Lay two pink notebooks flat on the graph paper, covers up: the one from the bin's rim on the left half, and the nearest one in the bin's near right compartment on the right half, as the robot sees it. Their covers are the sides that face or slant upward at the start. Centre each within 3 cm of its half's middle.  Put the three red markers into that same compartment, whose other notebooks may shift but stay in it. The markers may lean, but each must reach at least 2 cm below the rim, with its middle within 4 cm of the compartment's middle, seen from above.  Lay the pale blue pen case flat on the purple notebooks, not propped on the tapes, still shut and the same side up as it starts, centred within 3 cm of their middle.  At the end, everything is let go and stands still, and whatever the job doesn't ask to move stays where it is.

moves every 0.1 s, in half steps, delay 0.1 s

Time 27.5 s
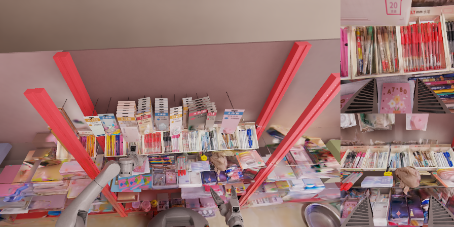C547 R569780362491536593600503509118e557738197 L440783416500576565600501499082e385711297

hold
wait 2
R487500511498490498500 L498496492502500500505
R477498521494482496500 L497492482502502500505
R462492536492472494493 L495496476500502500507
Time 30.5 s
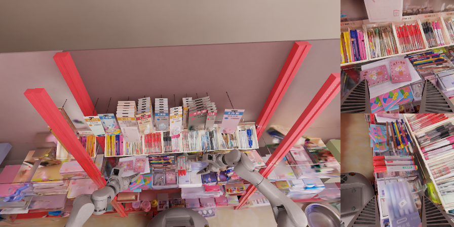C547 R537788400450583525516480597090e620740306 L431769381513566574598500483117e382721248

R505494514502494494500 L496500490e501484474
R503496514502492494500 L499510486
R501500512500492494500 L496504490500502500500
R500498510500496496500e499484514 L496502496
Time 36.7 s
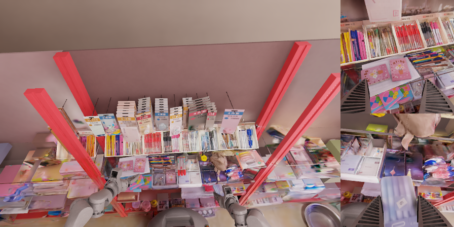C547 R575819367495579561599498512073e619754247 L430768379514565574598500481117e382719243

R541534560504524504490
R530520544504516502490
R528520545504514502490
R531530552504516502490
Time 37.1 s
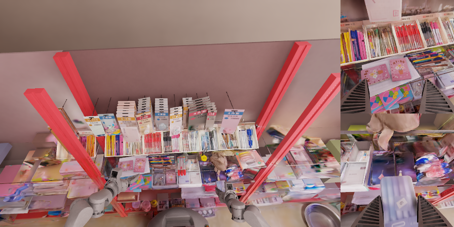C547 R582825376500578562600500499073e615759251 L430768379514565574598500481117e382719243

R537534562504520502490
R524520543504514502490e467532522
R518516549504510500490e466532530
R511526557500508502490
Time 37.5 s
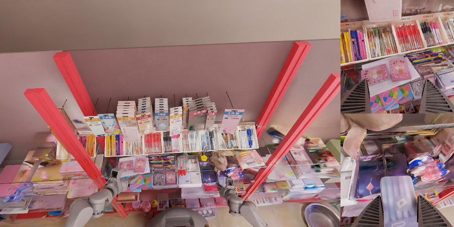C547 R587831385506577563599501489073e610764257 L430768379514565574598500481117e382719243

R511522557500508502490
R507518562
R497522564e465524552
R500510548e468520534
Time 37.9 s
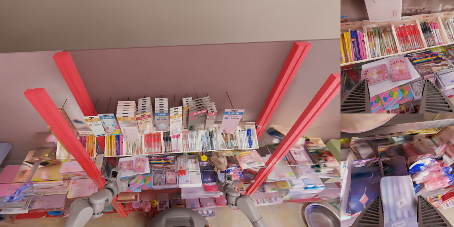C547 R588836396507578562599502485073e606768265 L430768379514565574598500481117e382719243

R496514534
R498526532
R503518522
R503508514
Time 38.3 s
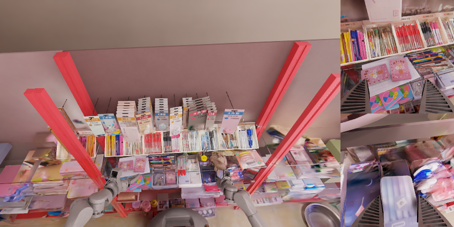C547 R588840402507578562599503486073e601771271 L430768379514565574598500481117e382719243

R502512506e482510497
R500510502502500498514e482510495
R500506498500500500511
R502504498500500500509
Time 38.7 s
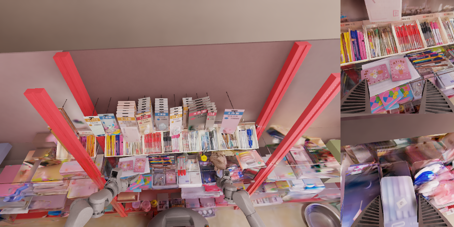C547 R588841404507577563599502486078e599772272 L430768379514565574598500481117e382719243

R504502498
R504504498
R504502498
R505490488
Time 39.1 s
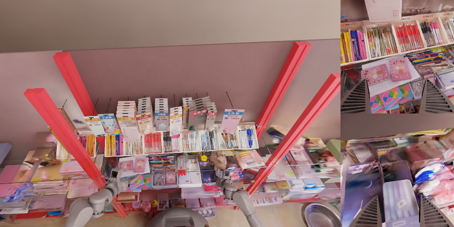C547 R588841404507577563599503486082e599772271 L430768379514565574598500481117e382719243

R503478476
R498474468
R496478468
R495490480e489506487
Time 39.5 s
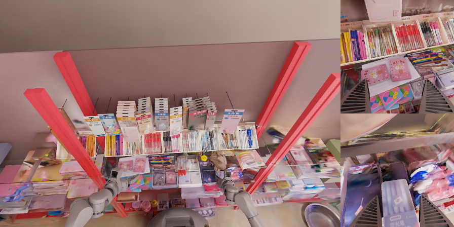C547 R589836400508577564599502485082e600772269 L430768379514565574598500481117e382719243

R495500490e484508495
R494502496
hold
hold
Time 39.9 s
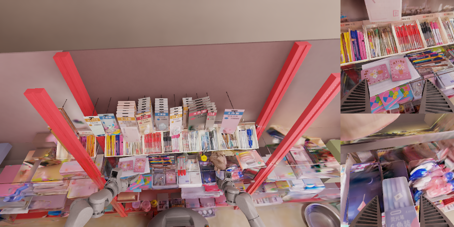C547 R589836398507577563599503485082e599772266 L430768379514565574598500481117e382719243

hold
R501500484508496498493
R501500470518492497493
R503506448526488497483
R503510434532486500488
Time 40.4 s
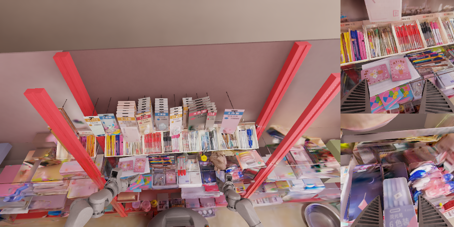C547 R589834396506570571599502490072e602769257 L430768379514565574598500481117e382719243

R500514424532484500481
R500514422532484502488
R504524428530486503484
R501538432526486503491
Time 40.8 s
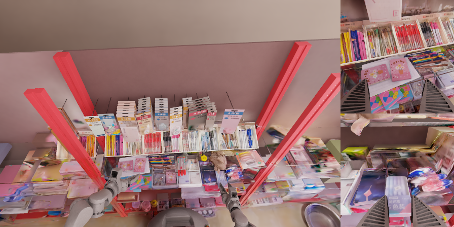C547 R589834386497551586600503502047e605760233 L430768379514565574598500481117e382719243

R501544470514494503495
R502544506e469528513
R496518542e476534531
R495504552
